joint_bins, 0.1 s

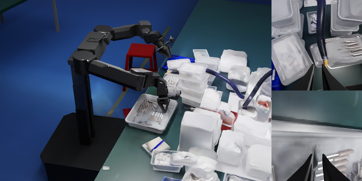R joints -89 21 116 -91 -107 -76 52, 616 -187 26, 21 -38 -90, -8 -93 37, 18. L joints 81 -45 -74 119 72 56 -69, 598 164 226, 64 -19 -75, -28 -96 0, 15. Torso joints 140. Base. Camera 731 -1753 1248, -16 81 -56, 98 19 0

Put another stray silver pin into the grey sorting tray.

127 128 128 128 126 128 127 50 128 128 128 128 128 128 128 38 128 128 128 128
